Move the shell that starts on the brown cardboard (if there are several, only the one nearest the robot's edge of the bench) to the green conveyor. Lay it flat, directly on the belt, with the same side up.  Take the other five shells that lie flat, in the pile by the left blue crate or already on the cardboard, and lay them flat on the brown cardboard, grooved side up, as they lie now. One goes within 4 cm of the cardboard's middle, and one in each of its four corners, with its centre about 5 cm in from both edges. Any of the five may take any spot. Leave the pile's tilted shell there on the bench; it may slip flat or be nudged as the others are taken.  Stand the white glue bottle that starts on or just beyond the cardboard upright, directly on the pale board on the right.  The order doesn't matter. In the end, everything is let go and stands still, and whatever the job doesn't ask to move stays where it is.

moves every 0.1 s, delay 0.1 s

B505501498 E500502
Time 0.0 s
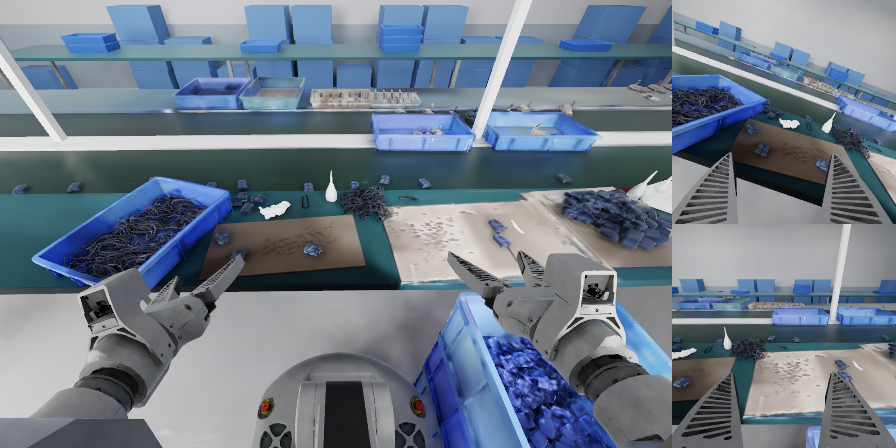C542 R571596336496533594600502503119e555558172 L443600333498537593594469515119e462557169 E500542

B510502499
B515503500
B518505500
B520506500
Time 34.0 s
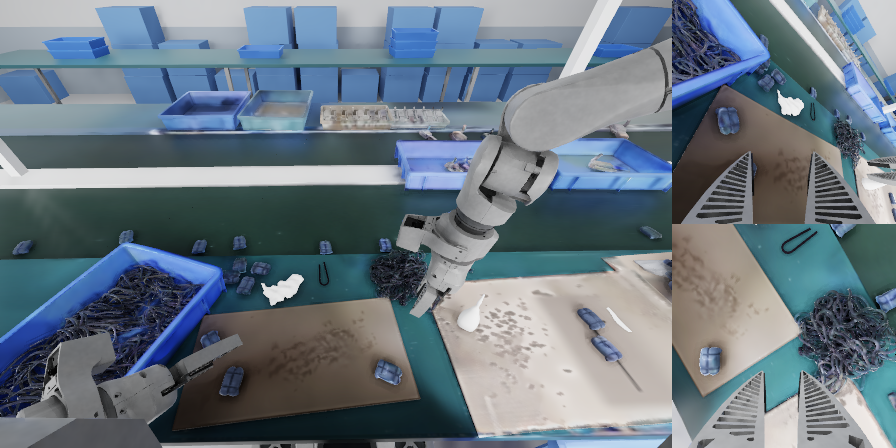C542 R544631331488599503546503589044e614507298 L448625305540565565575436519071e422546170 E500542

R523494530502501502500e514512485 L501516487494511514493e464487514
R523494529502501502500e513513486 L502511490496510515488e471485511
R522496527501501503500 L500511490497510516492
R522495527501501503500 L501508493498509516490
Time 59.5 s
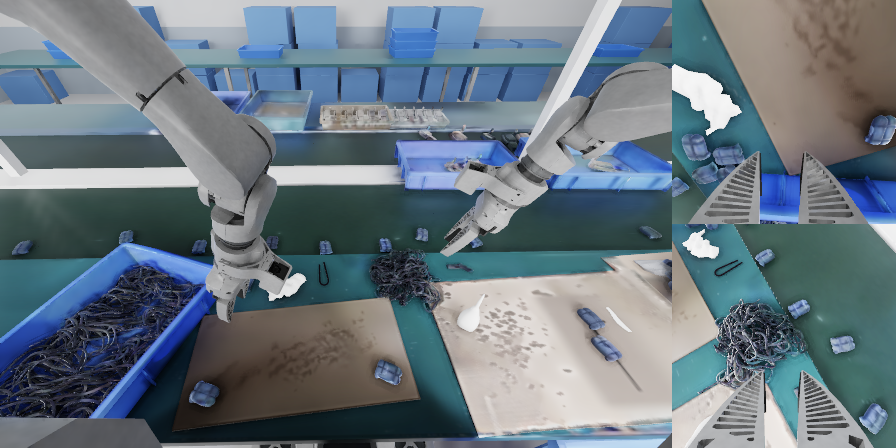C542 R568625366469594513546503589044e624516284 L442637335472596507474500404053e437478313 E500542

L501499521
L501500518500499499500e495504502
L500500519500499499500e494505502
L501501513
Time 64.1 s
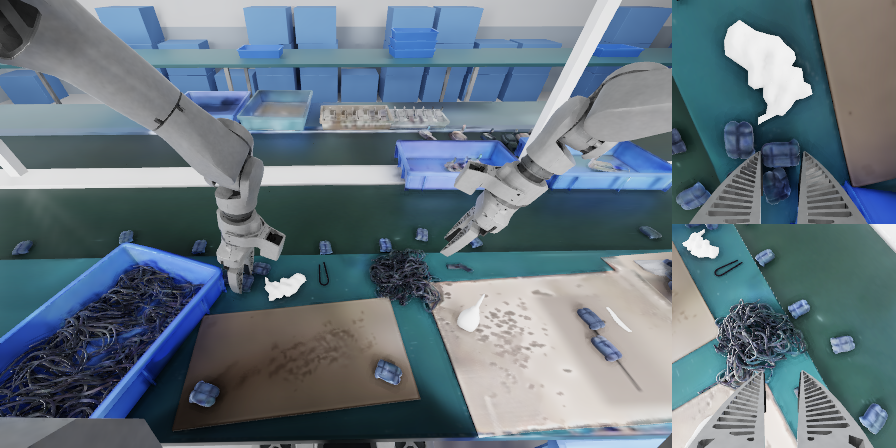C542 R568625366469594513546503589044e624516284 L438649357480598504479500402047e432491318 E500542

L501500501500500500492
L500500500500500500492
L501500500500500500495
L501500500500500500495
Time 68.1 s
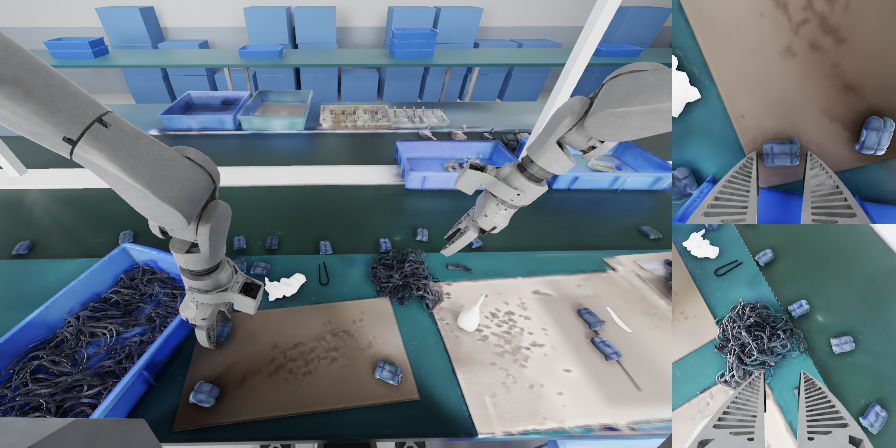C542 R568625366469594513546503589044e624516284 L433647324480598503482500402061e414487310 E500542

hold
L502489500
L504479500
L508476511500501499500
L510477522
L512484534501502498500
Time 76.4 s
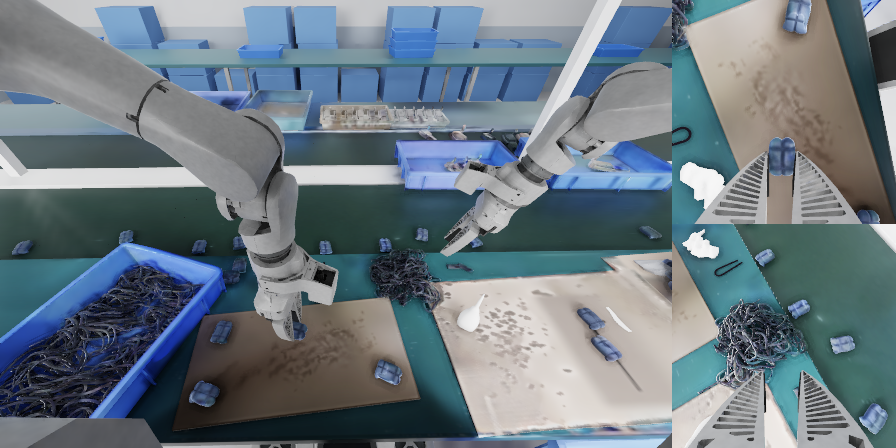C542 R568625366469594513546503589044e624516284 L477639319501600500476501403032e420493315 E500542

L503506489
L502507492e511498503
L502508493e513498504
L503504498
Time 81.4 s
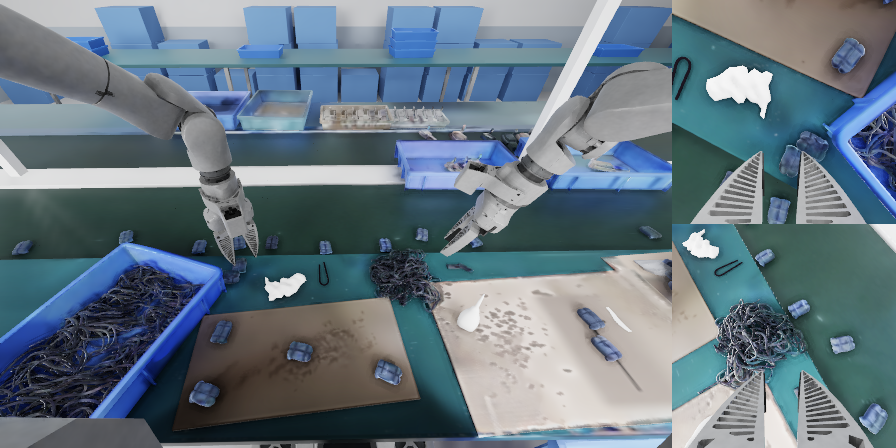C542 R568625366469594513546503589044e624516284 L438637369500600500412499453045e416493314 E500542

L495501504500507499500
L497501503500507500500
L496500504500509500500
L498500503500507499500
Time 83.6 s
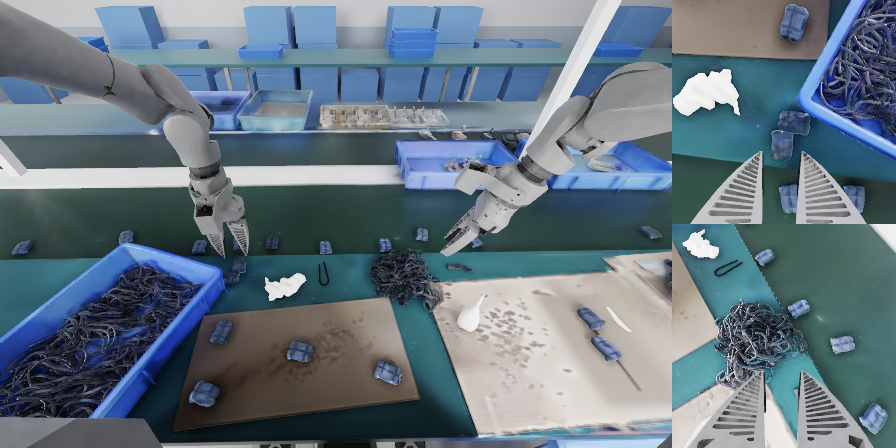C542 R568625366469594513546503589044e624516284 L431637373500600500401499486045e419497316 E500542

L500508500500501500500
L500515500500502500500
L500511500
L500509500500502500500
L500510501500503500500
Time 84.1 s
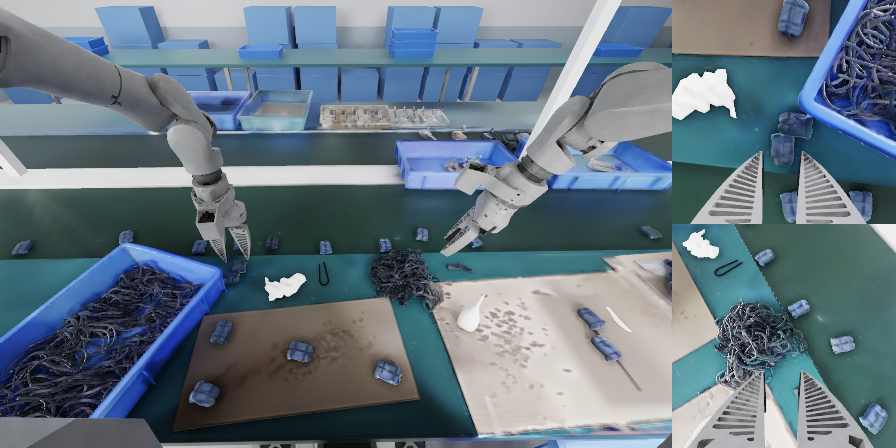C542 R568625366469594513546503589044e624516284 L432642373500600500401500489045e419500317 E500542

L499508500
L499507499
L499507499
L500505500
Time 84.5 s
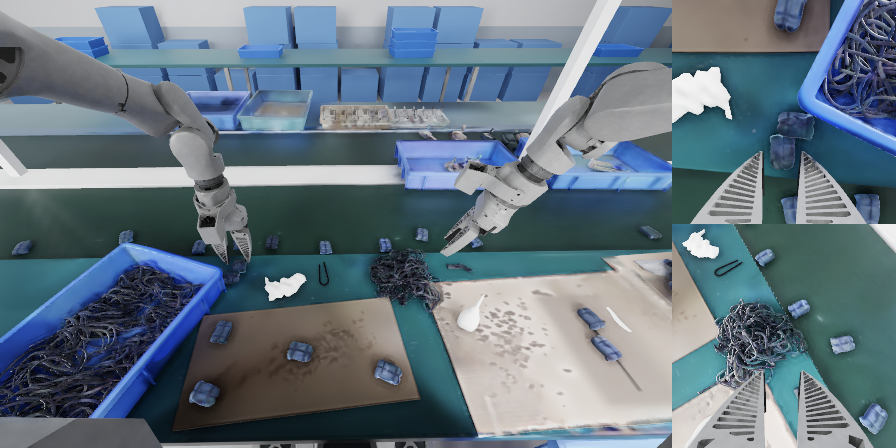C542 R568625366469594513546503589044e624516284 L432645372500600499400500490045e420502318 E500542

L500504501
L499504501
L499503501
L499503502
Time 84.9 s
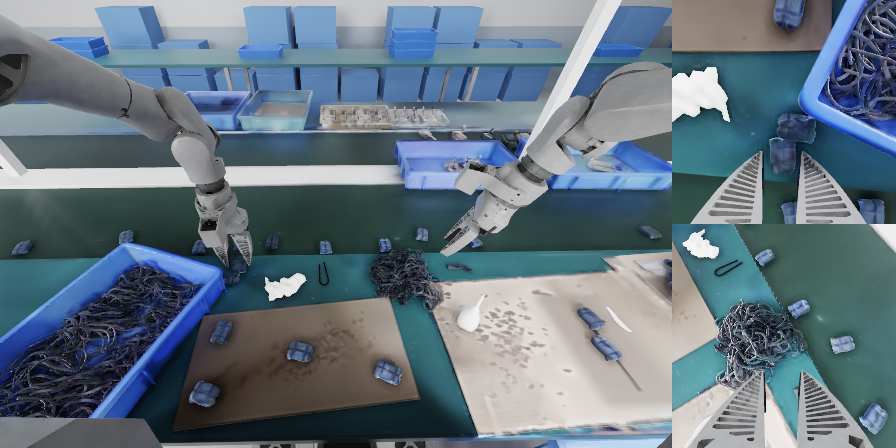C542 R568625366469594513546503589044e624516284 L432647372500600499400500491045e420503319 E500542

L499504502
L499504501
L500503501
L500502501
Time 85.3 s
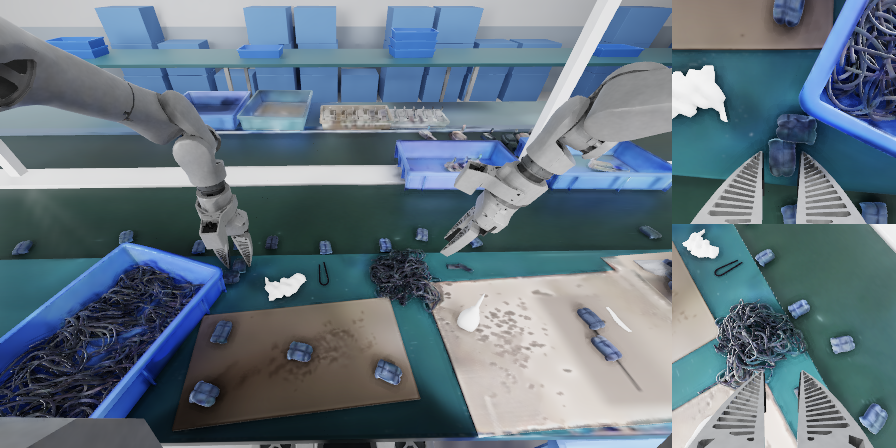C542 R568625366469594513546503589044e624516284 L432648372500600499400500491045e421504319 E500542

hold
L499500501500500500495
L499500501500501500495
L499500501500501500492
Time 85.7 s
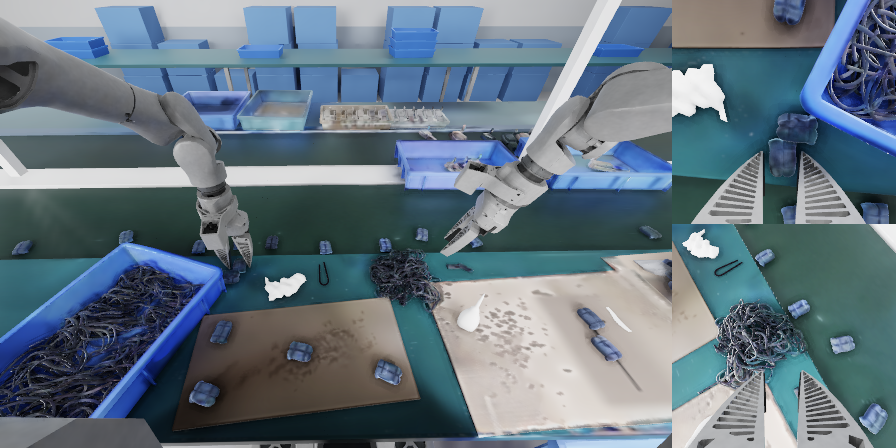C542 R568625366469594513546503589044e624516284 L431649373500600499400500491040e421504319 E500542

L500500500500500500492
L500500500500500500492
L500500500500500500492
L500500500500500500495
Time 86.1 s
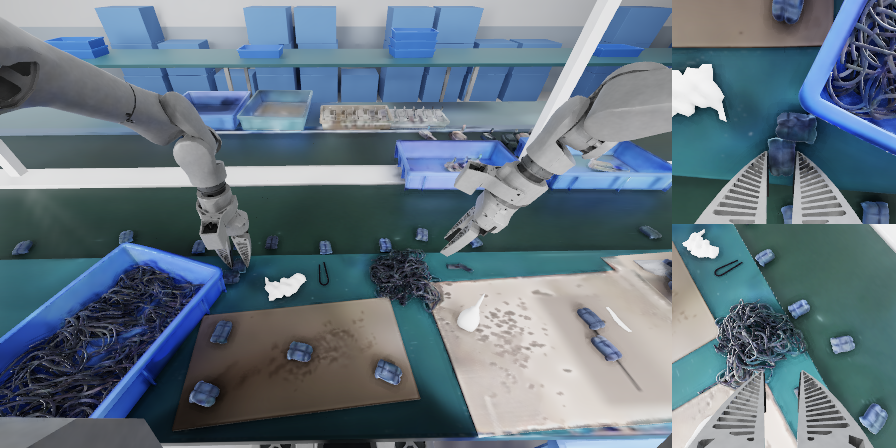C542 R568625366469594513546503589044e624516284 L431649373500600499400500491033e421504319 E500542

L501492504500500500495
L503484509500500500506
L514479508
L523479503
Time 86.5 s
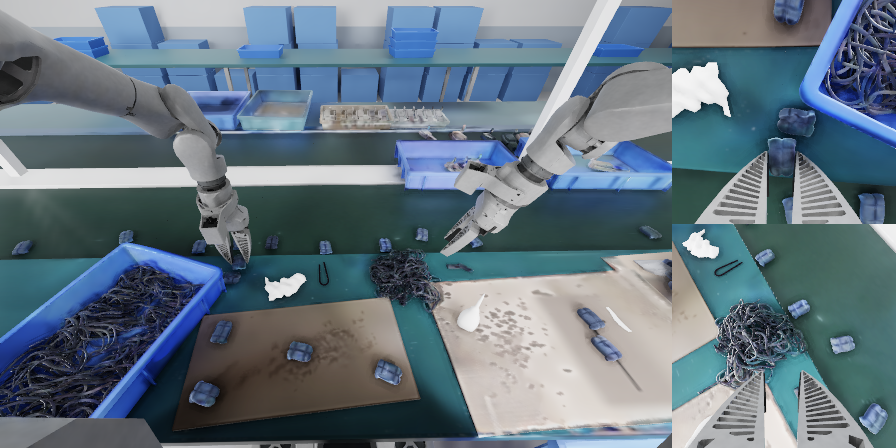C542 R568625366469594513546503589044e624516284 L433644374500600499400499491033e422503319 E500542

L531484496
L533490492
L534494488
L534496486
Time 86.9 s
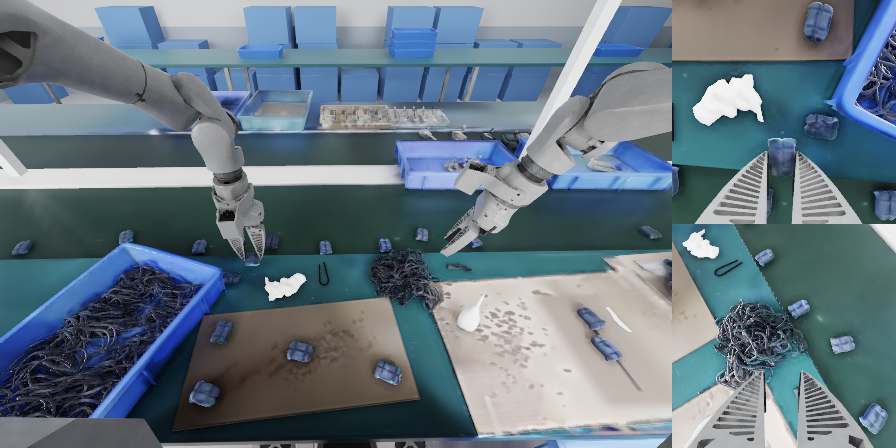C542 R568625366469594513546503589044e624516284 L446640371500600499400500491033e424498319 E500542

L533497486e498494497
L533497486e498496498
L531500482
L531500482
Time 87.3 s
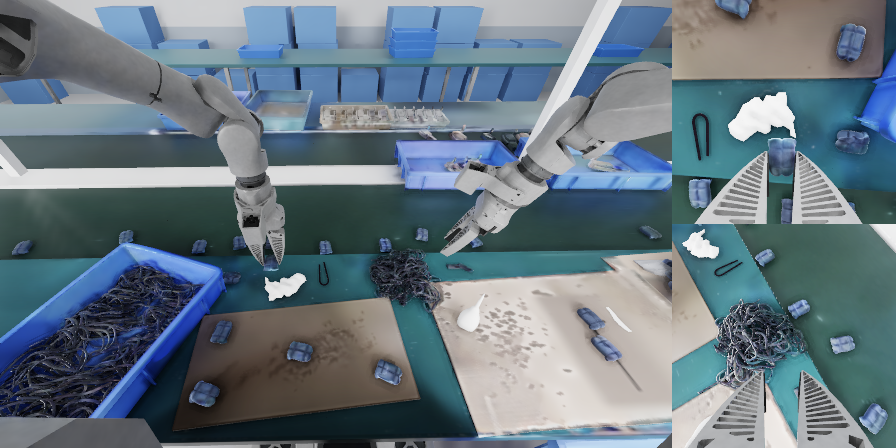C542 R568625366469594513546503589044e624516284 L459640365500600499400500491033e425495318 E500542

L532499484
L532498485
L532498485
L532499484
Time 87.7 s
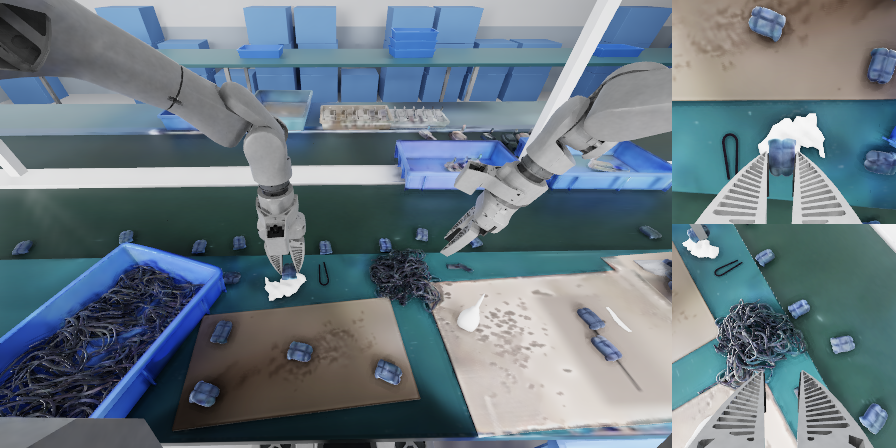C542 R568625366469594513546503589044e624516284 L472639358500600499400500491033e429494319 E500542

L532499484
L532499484e509502503
L532500483e509504503
L530502480
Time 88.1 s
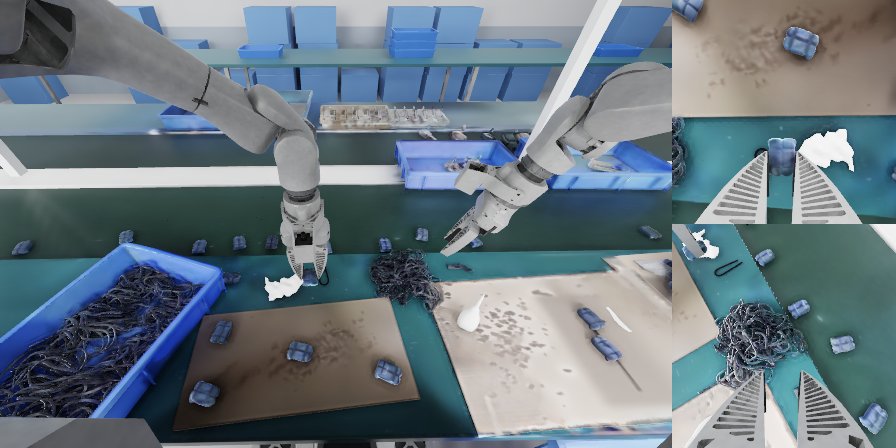C542 R568625366469594513546503589044e624516284 L485638352500600500400500491033e434493320 E500542

L531501481
L531501482
L531501482
L531501481
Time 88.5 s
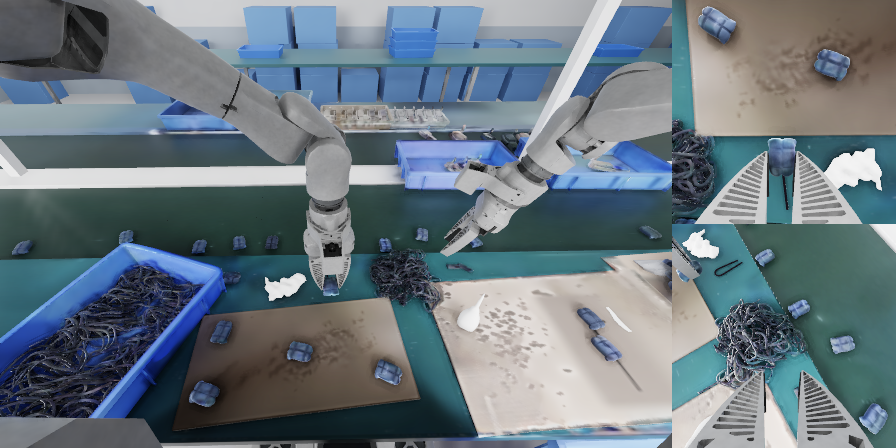C542 R568625366469594513546503589044e624516284 L496638347500600500400500491033e440494321 E500542

L531501481
L531501482e516508503
L529503483e515510503
L526506482
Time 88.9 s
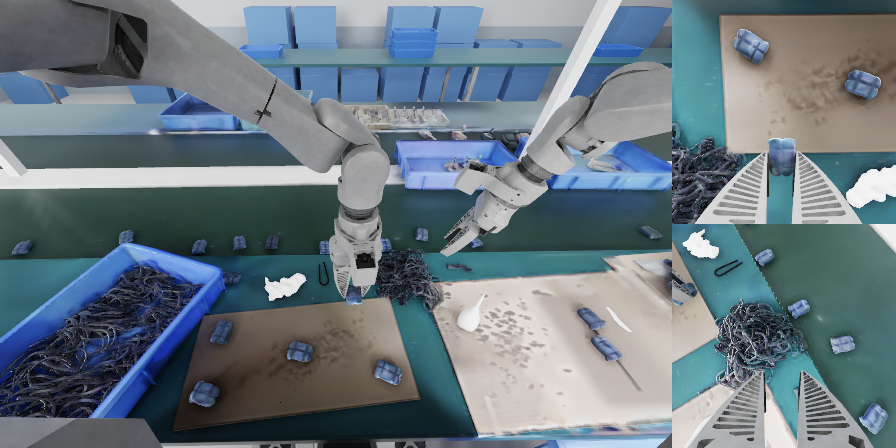C542 R568625366469594513546503589044e624516284 L509638340500600500400500491033e447496321 E500542

L516504489
L512504492
L514506492
L510505494
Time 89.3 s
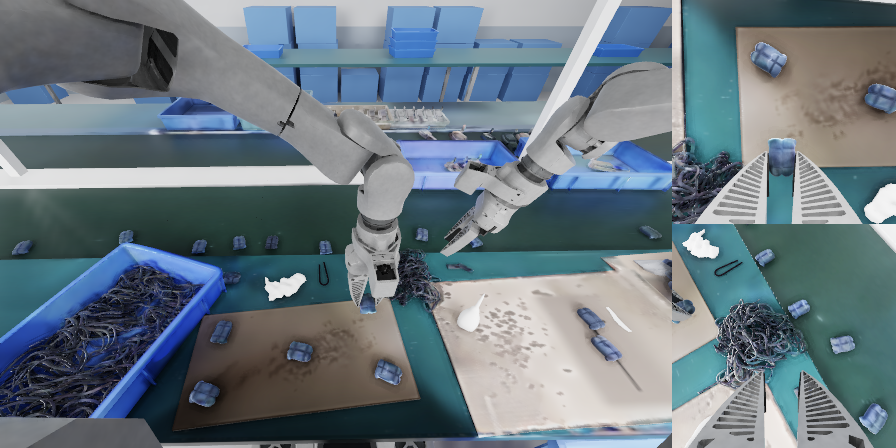C542 R568625366469594513546503589044e624516284 L516640336500600500400500491033e452498322 E500542

L507506495
L508507496
L506506496
L504506497
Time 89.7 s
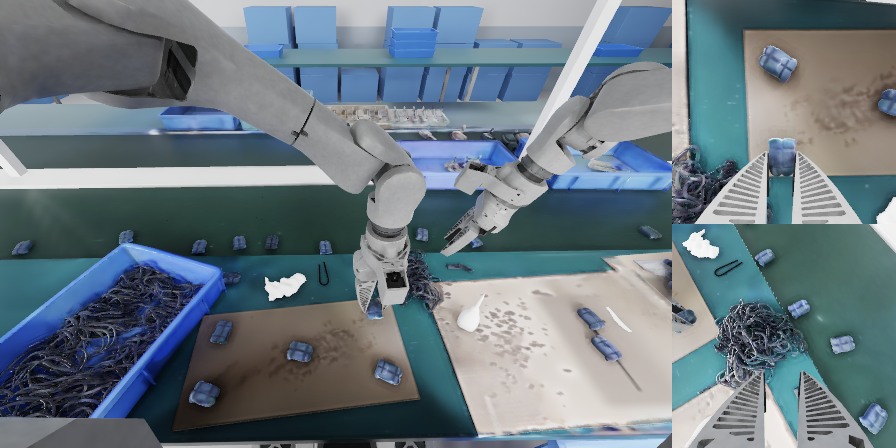C542 R568625366469594513546503589044e624516284 L520642334500600500400500492033e456501322 E500542

L503508498
L502506499
L500506501
L500506502
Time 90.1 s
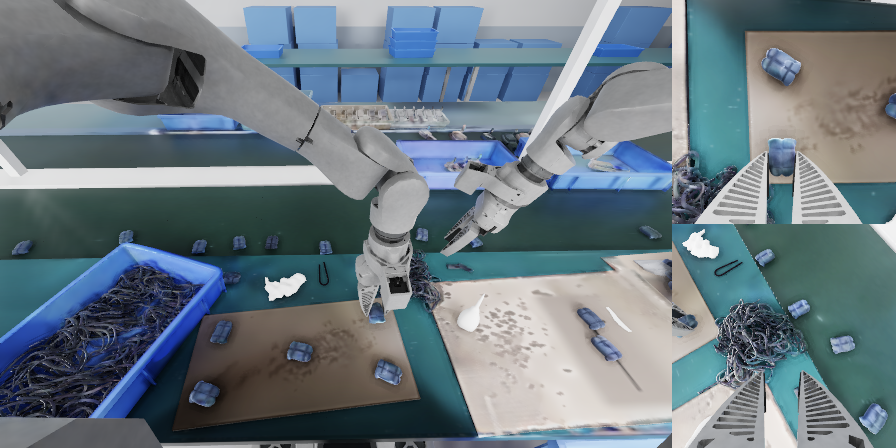C542 R568625366469594513546503589044e624516284 L521644333500600499400500491033e457502322 E500542

L499505501
L499505501
L500506502
L500506502
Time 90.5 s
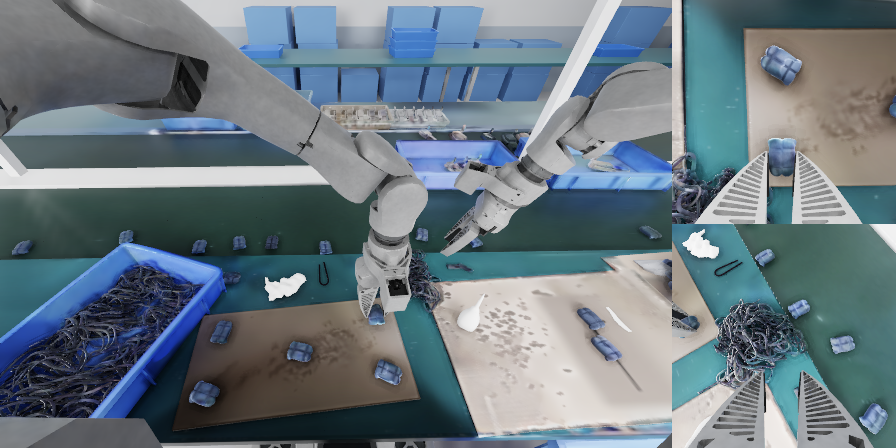C542 R568625366469594513546503589044e624516284 L521646333500600499400500491033e457503322 E500542

L499505501
L499504501500500500514
L500502502500500500514
L500501501501500500509
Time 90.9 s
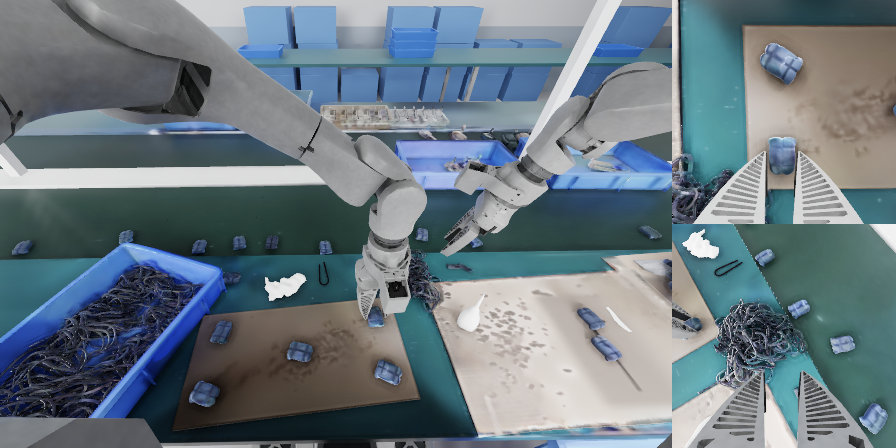C542 R568625366469594513546503589044e624516284 L521647333500600499400500491044e457504323 E500542

L499501501
hold
hold
hold
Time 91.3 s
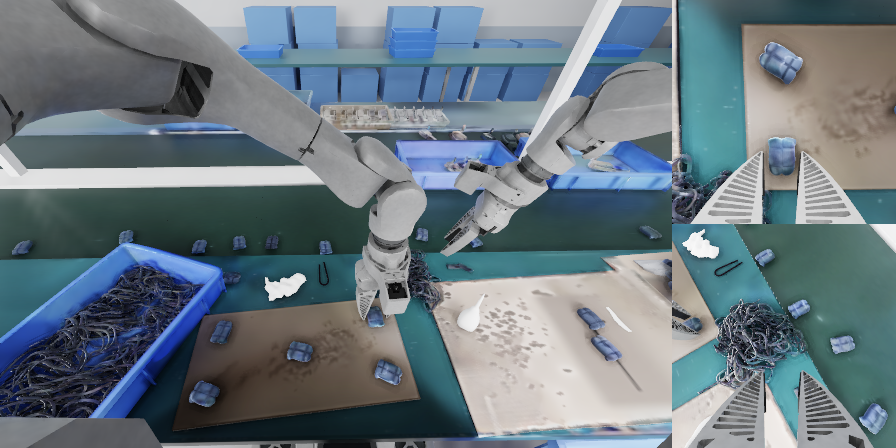C542 R568625366469594513546503589044e624516284 L521647333500600500400500491045e457503322 E500542

L500491501
L500483501
L500475499
L499472498
L499471499
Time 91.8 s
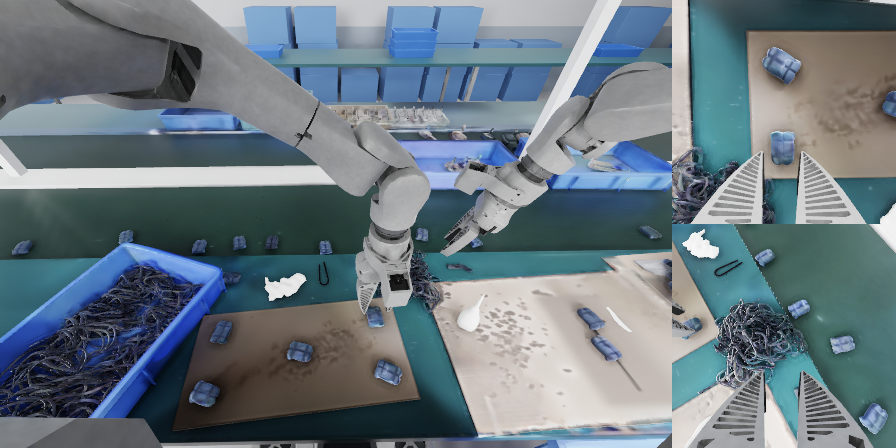C542 R568625366469594513546503589044e624516284 L521639334500600500400500491045e456499322 E500542

L500471499
L500471499
L499471498
L499483498
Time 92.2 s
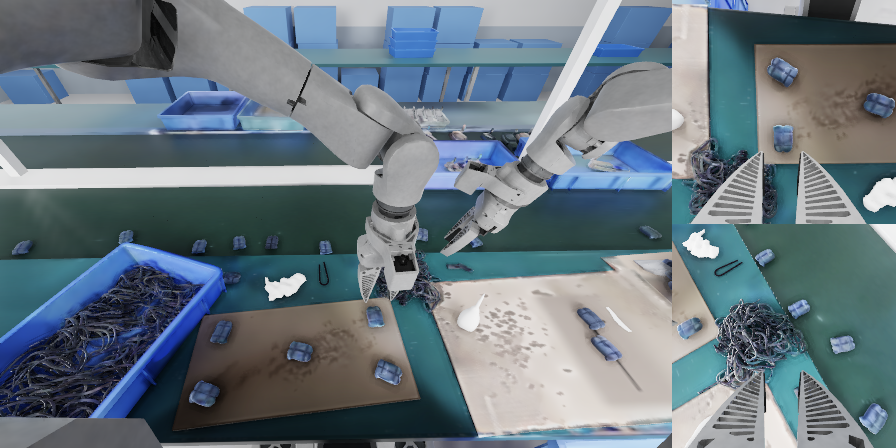C542 R568625366469594513546503589044e624516284 L521628334500600500400500491045e453493320 E500542

L500494499
L500499497
L500499497
L500499497
L500499497
L500499498
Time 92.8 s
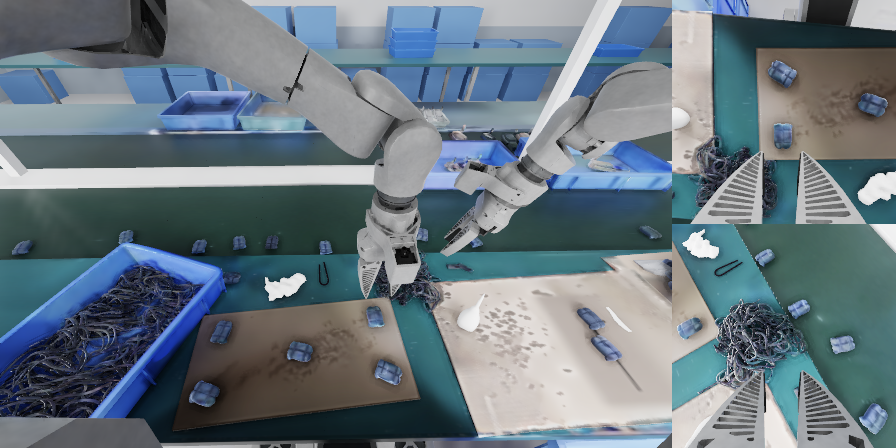C542 R568625366469594513546503589044e624516284 L521626334500600500400500491045e452491319 E500542

hold
hold
hold
hold
